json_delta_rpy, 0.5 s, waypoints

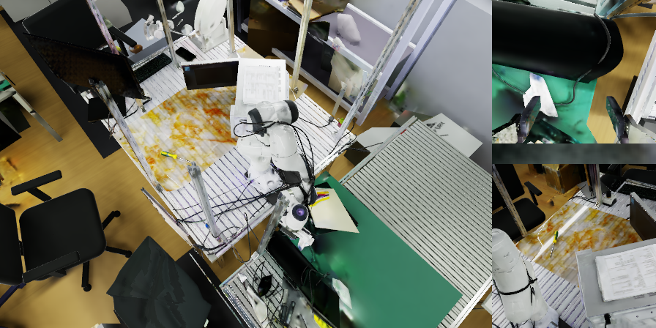R -391 142 135, 1 0 -100, 98 21 1, 81. Camera -579 590 1745, 35 -29 -89, -64 -77 0

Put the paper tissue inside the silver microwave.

{"arm": {"position": {"x": -76.2, "y": -54.7, "z": -124.5}, "rotation": {"roll": 0.0, "pitch": 0.6, "yaw": 0.0}, "grip": 1.00}}
